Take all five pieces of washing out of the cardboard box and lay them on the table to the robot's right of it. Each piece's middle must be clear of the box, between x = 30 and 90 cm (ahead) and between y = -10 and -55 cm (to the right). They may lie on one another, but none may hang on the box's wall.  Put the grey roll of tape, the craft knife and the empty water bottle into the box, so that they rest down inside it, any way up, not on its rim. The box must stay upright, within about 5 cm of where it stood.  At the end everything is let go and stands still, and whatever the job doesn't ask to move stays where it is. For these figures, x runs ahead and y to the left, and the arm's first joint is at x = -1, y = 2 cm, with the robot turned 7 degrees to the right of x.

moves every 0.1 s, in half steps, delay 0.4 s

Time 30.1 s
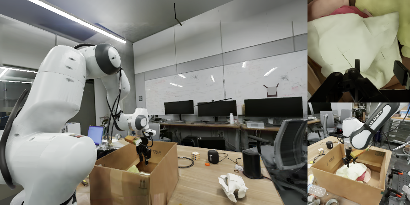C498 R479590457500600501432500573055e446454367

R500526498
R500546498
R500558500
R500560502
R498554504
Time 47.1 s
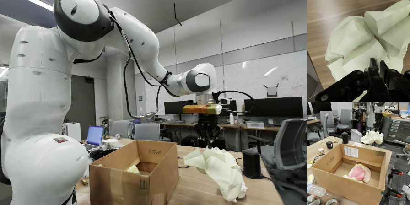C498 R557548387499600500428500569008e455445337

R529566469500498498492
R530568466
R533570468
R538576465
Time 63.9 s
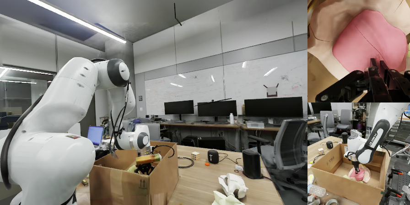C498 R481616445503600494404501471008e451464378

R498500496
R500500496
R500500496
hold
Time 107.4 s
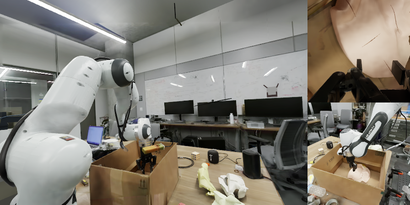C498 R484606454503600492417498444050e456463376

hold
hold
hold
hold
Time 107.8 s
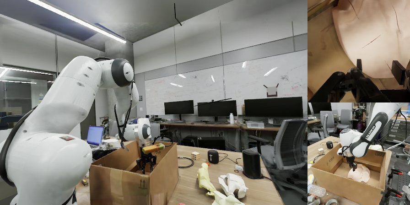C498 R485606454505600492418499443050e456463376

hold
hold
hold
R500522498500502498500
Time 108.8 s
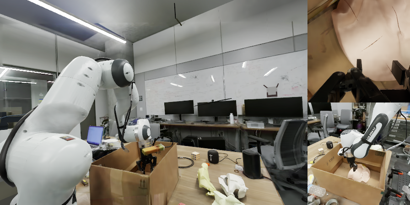C498 R485608453506599492417500444050e456464376

R505530507
R505528507
R505524509
R505522509
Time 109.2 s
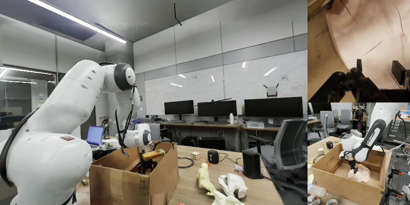C498 R485615452505600492416500445050e457467379

R505520511
R505518511
R505516511
R506514513
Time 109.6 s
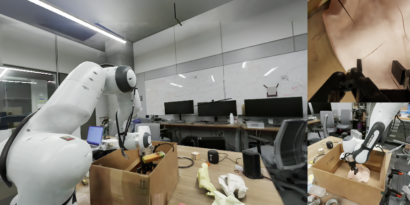C498 R485618451505600492416500445050e458469380

R506512513
R506510513498500500460
R506510513498500498460
R506508513498500498460
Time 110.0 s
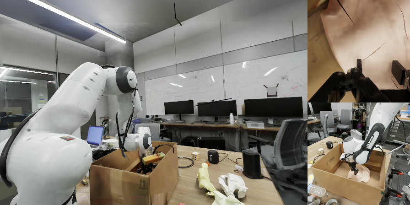C498 R485620451505600492416500445050e458469381

R505508509498500500461
R503506506498500500469
R502504500498500500478
R500502498498500500487
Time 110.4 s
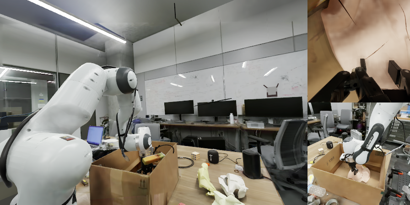C498 R485620452506600492416500445035e458470381

R500500496498500500491
R500500496498500500491
R500500496498500500491
hold
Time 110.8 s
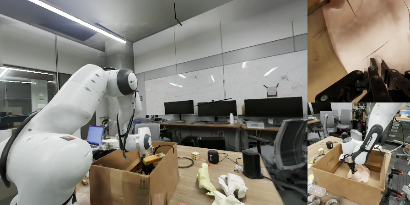C498 R486621453506599492416501445009e458471383

hold
hold
hold
hold
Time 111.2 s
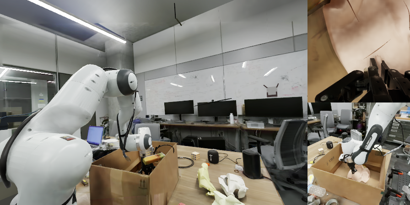C498 R486621453506599491416500445009e458471383

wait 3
R488454503
R479408508
R477362509502504500491
R477326511504506502491
R481358506506506501491
R483356496506508503491
R484358488506510503491
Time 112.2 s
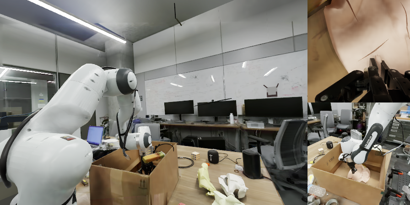C498 R485618453506599489416499445009e457469381

R484346486507512505491
R486330487507514505491
R487322489509514505491
R489320491509514505491
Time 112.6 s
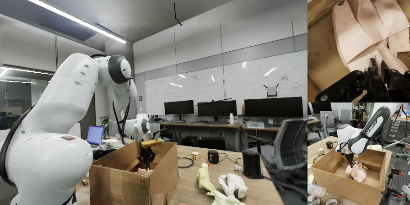C498 R485597455507599490415501447008e453460372

R489320495509512505491
R492324497509512505491
R492326499508512503491
R492328501508514503491
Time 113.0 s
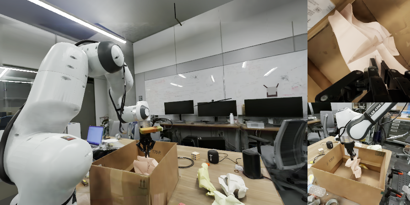C498 R485575454506599490412500453008e449452362

R490376503506510503491
R489424507507506505491
R489468509507502505491
R489492509505500506491
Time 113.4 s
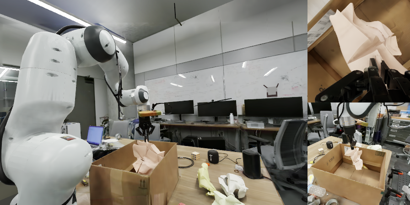C498 R486551452506599491409501458008e445447352

R489496509505500506491
R489494509505500506491
R491494509504500504491
R497494508
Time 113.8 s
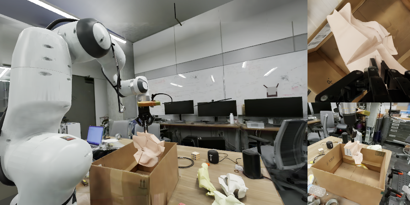C498 R486539452505599491408502461008e443445348

R499494506
R503494506
R502496504
hold
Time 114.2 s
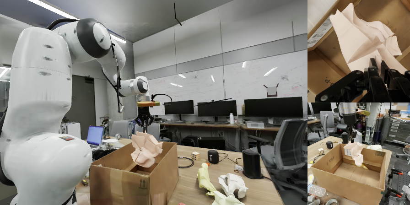C498 R484539452503600492408500462008e443445348

hold
hold
hold
hold
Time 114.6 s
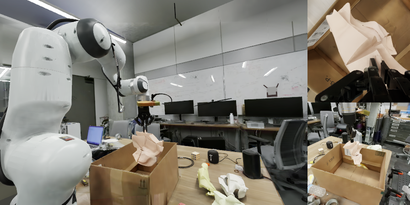C498 R484538453503600493407500462008e443445348

hold
hold
hold
hold
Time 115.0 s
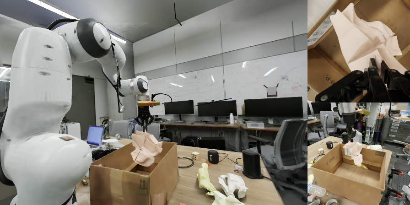C498 R484538453503600493408501462008e443445348

hold
hold
hold
hold
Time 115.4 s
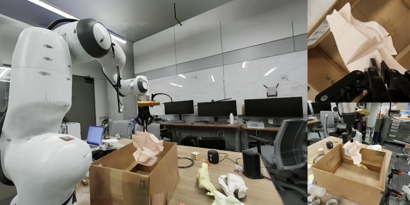C498 R484538453503600493408501461008e443445348

hold
hold
hold
hold
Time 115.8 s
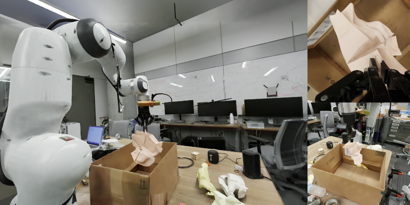C498 R484538453503600493408501461008e443445348

hold
hold
hold
hold
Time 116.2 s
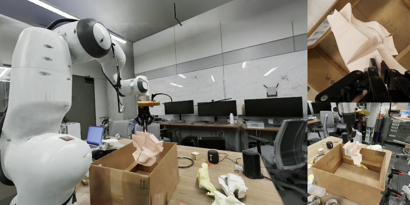C498 R484538453503600493408501461008e443445348

hold
hold
hold
hold
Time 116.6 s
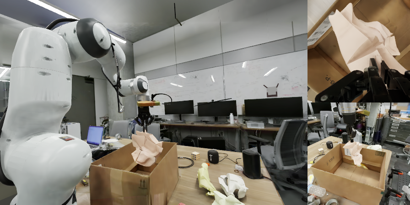C498 R484538453503600493408501461008e443445348

hold
hold
hold
hold
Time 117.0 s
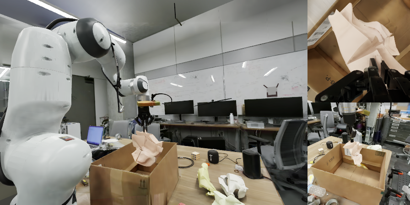C498 R484538453503600493408501461008e443445348

hold
hold
hold
hold
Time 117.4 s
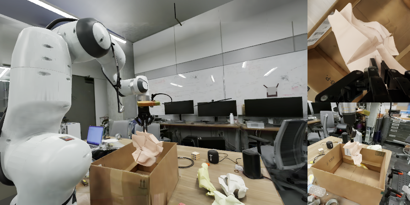C498 R484538453503600493408501461008e443445348

hold
hold
hold
hold
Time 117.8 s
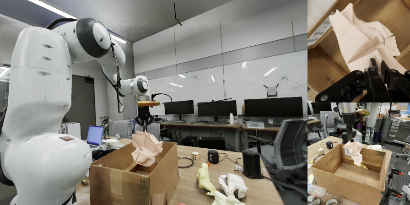C498 R484538453503600493408501461008e443445347

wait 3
R506452497500504500491
R511406495502506500491
R526366483502510502491
R541344471500512502491
R565354454500512502491
R586374442498510502491
R592416441496506502491
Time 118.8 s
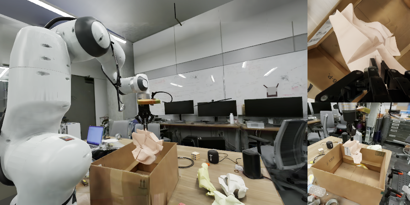C498 R486533453504600495407502463008e443445346

R590446443496504504491
R583468450494502505491
R558482465494502505491
R558488465494502503491
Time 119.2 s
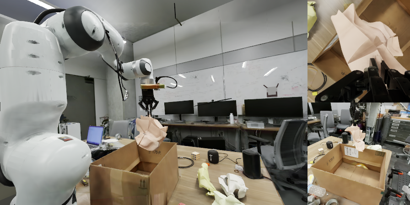C498 R495512446504600497405503468008e442443341

R562492465
R574494457
R562496465
R568500462496502502491
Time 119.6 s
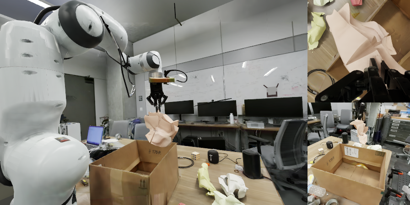C498 R507507438503600497405502469008e444443339

R570506464
R580510459
R567510470
R567520474
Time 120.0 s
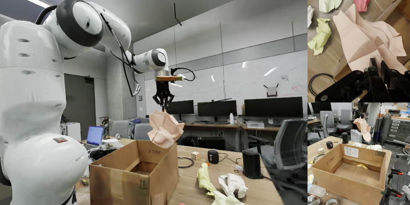C498 R516507432503600497405502470008e445443338

R570530476498502500491
R577538473
R564534479
R560548479500506500491
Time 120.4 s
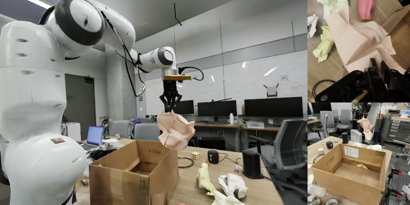C498 R526508424502600496405501470008e447443338

R554560480500508500491
R554574478500510502491
R542562481500508502491
R536570484500510502491
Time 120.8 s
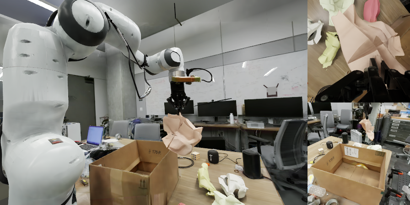C498 R535512419502600496404501471008e449444339

R531576488502510500491
R529588489502512500491
R521574492500512502491
R517578494500514502491
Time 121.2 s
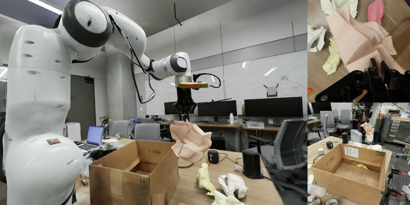C498 R542521415502600496403501476008e452445340

R514582498502514502491
R514592498502516500491
R510578499500514500491
R510582497500516500491
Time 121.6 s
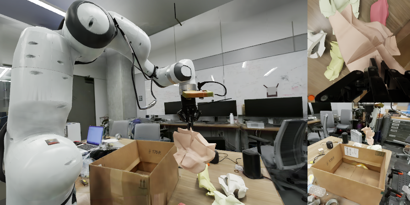C498 R546532413501600497402501480008e454446341

R510584499500516500491
R512594499502518500491
R510578499500516502491
R510582497500516502491
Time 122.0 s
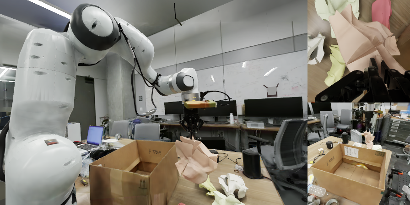C498 R547544412501600498401501485008e456447343

R512584499500516502491
R512594499502518500491
R510578499500514500491
R513582505500512500491
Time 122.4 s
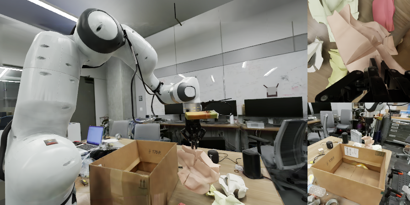C498 R548556411500600499400500491008e458448345

R516584512500510500491
R518592518500510500491
R516578516498510502491
R519582524498508502491
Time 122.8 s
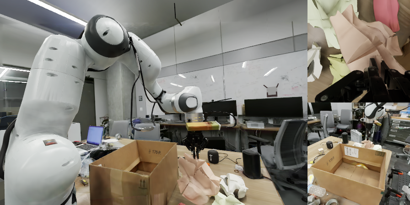C498 R549567410500600500400500496008e462450349

R522584534498506502491
R527586543
R527574541
R527572539
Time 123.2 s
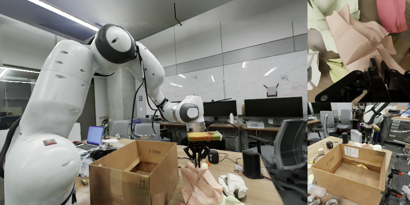C498 R550579411500600500400500499008e466454353

R526566535
R524560533
R522554532
R517548528
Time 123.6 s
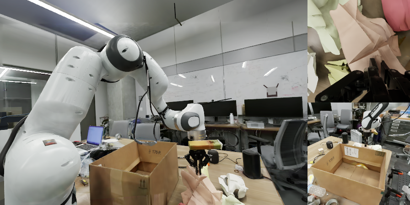C498 R552589414500600500400500500008e470459358

R515542526
R513538525
R513534523
R513532523
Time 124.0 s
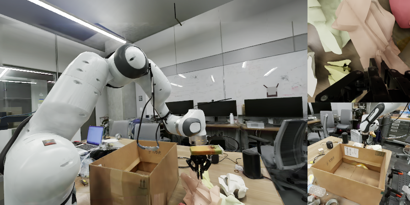C498 R554596417501600500400501500008e474463362

R512530521
R510526519500504502540
R508524517500504502540
R506520517500504502540
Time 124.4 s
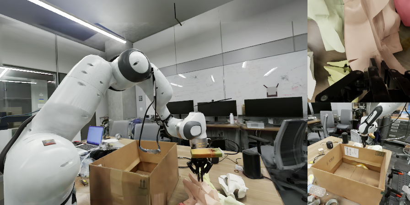C498 R555599418501600500400501500008e476466364

R506518515500504502537
R504516516500504502529
R504516514500504502521
R504516514500504502513
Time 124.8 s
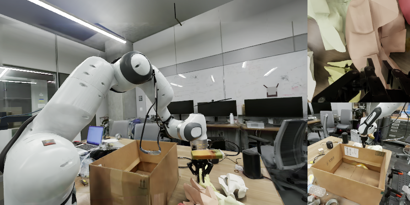C498 R556601419501600500400501500021e477467365

R503516512500502502505
R503512508
R502506504
hold
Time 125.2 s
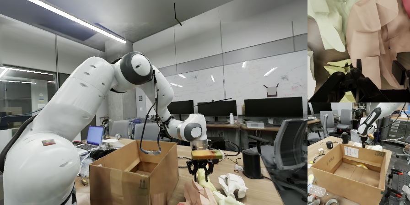C498 R556601420501600500400501501053e477468366

hold
R498496498
R496496496
R496496496
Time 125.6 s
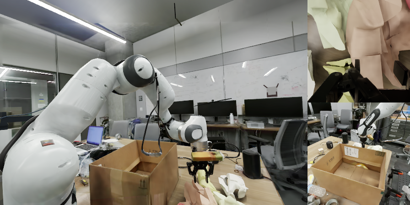C498 R557604421500600500400500502055e479469366

R496498496
R496498496
R496498496
R496498496
R496450496
R494402499
R475362509
R456342517
R427348531500502498500
